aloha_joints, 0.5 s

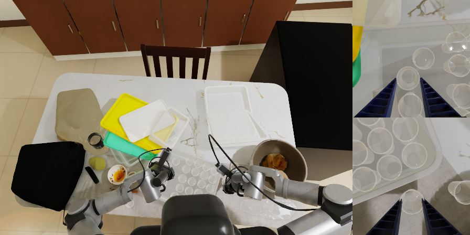R joints -51 -85 75 -131 -55 47 -63, 280 -231 42, 23 24 -94, 71 -71 -1, 37. L joints -36 41 -52 -120 23 75 46, 375 56 43, 49 -27 -83, -48 -88 0, 44. Camera 72 7 1215, 44 -1 -90, -6 -100 -2
[-0.634, 0.723, -0.900, -2.101, 0.406, 1.301, 0.800, 0.43, -0.896, -1.487, 1.313, -2.290, -0.959, 0.823, -1.104, 0.36]

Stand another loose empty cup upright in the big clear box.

[-0.580, 0.979, -0.701, -2.394, 0.789, 1.551, 0.829, 0.44, -1.094, -1.502, 1.199, -2.458, -1.159, 1.032, -1.003, 0.34]
